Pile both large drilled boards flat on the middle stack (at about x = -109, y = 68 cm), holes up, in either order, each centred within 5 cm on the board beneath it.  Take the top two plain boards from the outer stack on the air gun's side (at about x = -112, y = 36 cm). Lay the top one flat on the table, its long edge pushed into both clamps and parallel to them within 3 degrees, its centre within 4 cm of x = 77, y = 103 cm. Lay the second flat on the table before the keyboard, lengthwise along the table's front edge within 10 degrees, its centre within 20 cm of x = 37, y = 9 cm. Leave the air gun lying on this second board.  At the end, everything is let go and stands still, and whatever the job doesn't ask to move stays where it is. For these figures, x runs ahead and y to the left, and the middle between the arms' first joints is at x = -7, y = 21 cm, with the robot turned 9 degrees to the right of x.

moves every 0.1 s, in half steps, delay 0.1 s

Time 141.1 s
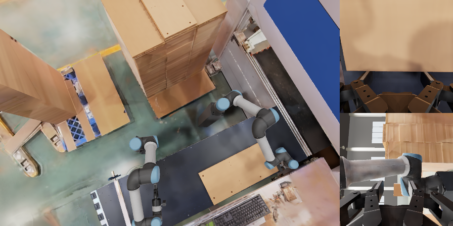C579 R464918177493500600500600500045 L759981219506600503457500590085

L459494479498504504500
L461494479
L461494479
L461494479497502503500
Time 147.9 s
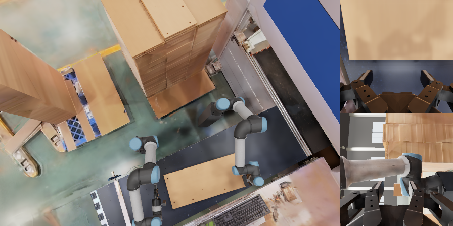C579 R464918177493500600500600500045 L677972186503600502474499596085

L498492499
L498492499
L498494499
L498494499
L498494499
L498496499
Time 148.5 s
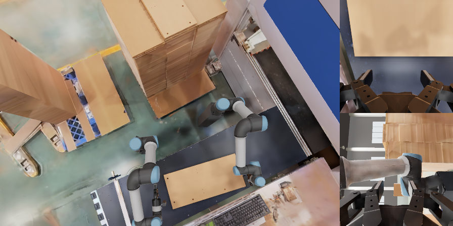C579 R464918177493500600500600500045 L677967186503600502474499597085

hold
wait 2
L482500486499510497500
L434500451498534495500
L370502407497562492500
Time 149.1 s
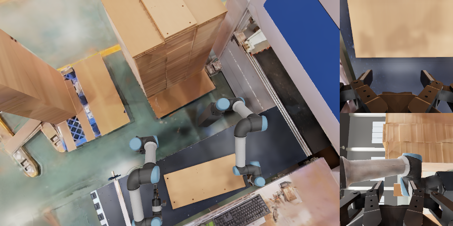C579 R464918177493500600500600500045 L677966186503600501475500597085

L316506380498584488500
L293510383499590487500
L307510406499582487500
L362510440499556491500
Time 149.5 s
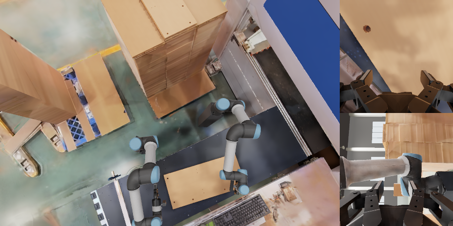C579 R464918177493500600500600500045 L648966167509600496521502598085

L435510473500526496500
L483508493501506498500
L500508500
L502508501
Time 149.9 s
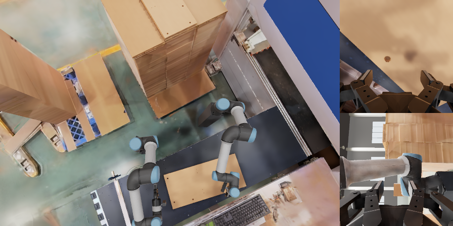C579 R464918177493500600500600500045 L631966159512599493544501590085

L502508501
L502508501
L500506500
L500504500
hold
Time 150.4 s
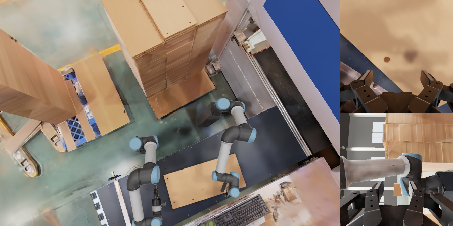C579 R464918177493500600500600500045 L631967159512599493544501590085

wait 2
L491500490500504500500
L463498463496516498500
L422498426493530495500
L379498395490544494500
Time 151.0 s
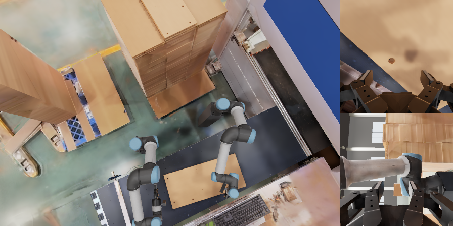C579 R464918177493500600500600500045 L627967155512599491549502587085

L347500379489554491500
L320502377488562488500
L304504388486566486500
L299504405486564488500
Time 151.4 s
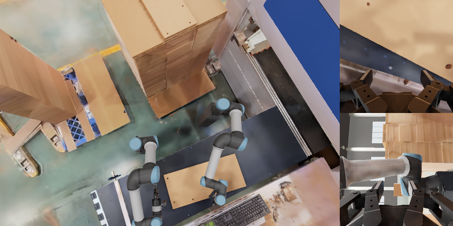C579 R464918177493500600500600500045 L599967134513597479575504566085

L310504427486560488500
L333506448488550488500
L368506468489540489500
L416506484494524493500
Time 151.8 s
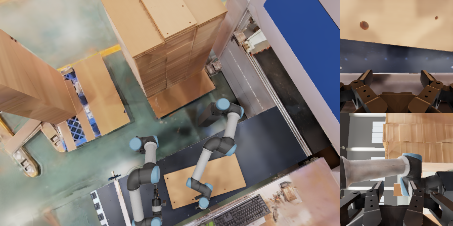C579 R464918177493500600500600500045 L566968121511594467594501534085

L463502495497512497500
L490502498
hold
hold
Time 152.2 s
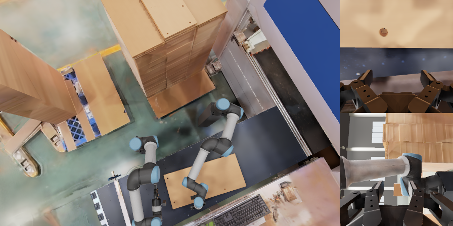C579 R464918177493500600500600500045 L559969119510593464596500527085

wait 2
L498510499
L498522499
L499532497
L499536497
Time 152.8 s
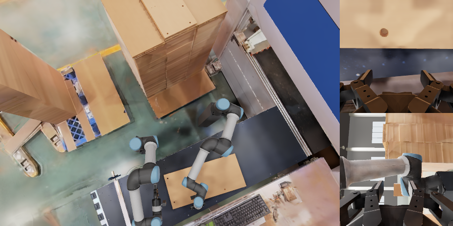C579 R464918177493500600500600500045 L558970119510593464596500527085

L497538497
L499528497
L498524506
L495524511
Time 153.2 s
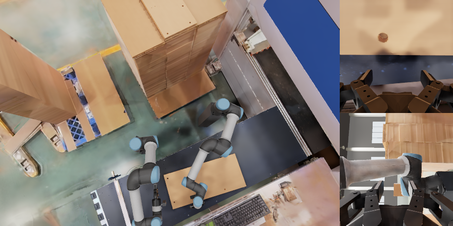C579 R464918177493500600500600500045 L558976119510593464596500527085

L497524512
L495510513
L495500517
L491494520
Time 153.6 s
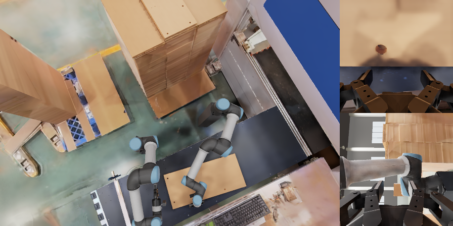C579 R464918177493500600500600500045 L558980121510593464596499527085

L490492518
L486490522499502502500
L485492526
L482492532500504500500
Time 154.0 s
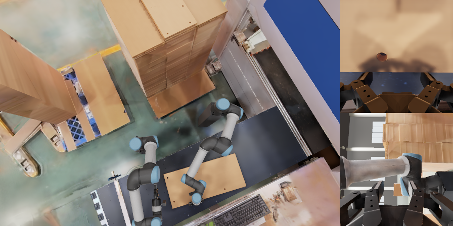C579 R464918177493500600500600500045 L556980125510593464597500526085

L483492530500504500500
L482492532
L482494532499504502500
L486494522
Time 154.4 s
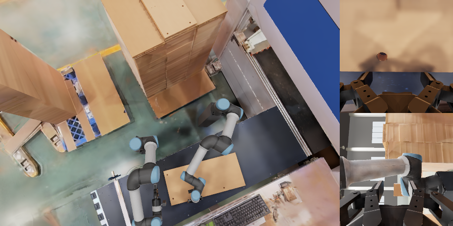C579 R464918177493500600500600500045 L554980130509593464597500524085

L486494522500504500500
L487496525
L483496534502506501500
L484496532
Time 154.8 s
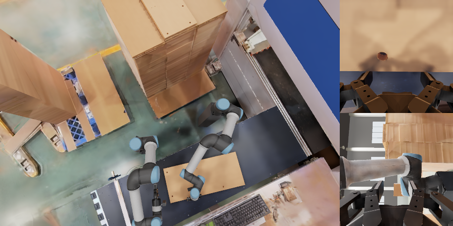C579 R464918177493500600500600500045 L552980134509593463598499522085

L482496534500506500500
L482496532
L483496534500504500500
L487496527
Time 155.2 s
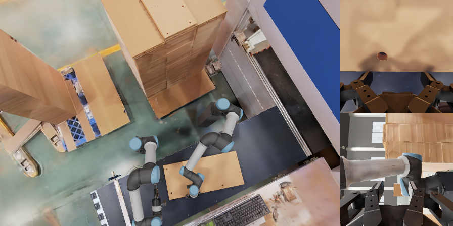C579 R464918177493500600500600500045 L549980140508593463598499519085

L487496527501504503500
L486496529
L485496535500506500500
L485498535
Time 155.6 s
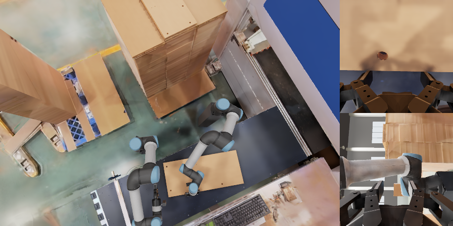C579 R464918177493500600500600500045 L548980145507593463598500517085

L485498535500506500500
L485498535
L485498535501504503500
L488498528
